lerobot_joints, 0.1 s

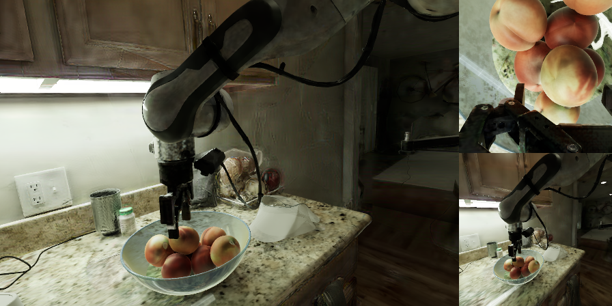R joints 4 33 -3 -90 2 127 -23, 706 18 121, 3 0 -100, -39 92 -2, 83. Camera 319 400 380, 52 -84 -17, -85 -52 -7
{"j1.pos": 3.8, "j2.pos": 33.3, "j3.pos": -2.9, "j4.pos": -90.4, "j5.pos": 2.4, "j6.pos": 126.8, "j7.pos": -23.4, "grip.pos": 94}

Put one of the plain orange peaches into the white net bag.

{"j1.pos": 3.9, "j2.pos": 23.0, "j3.pos": -3.7, "j4.pos": -102.4, "j5.pos": 2.6, "j6.pos": 127.1, "j7.pos": -21.5, "grip.pos": 93}
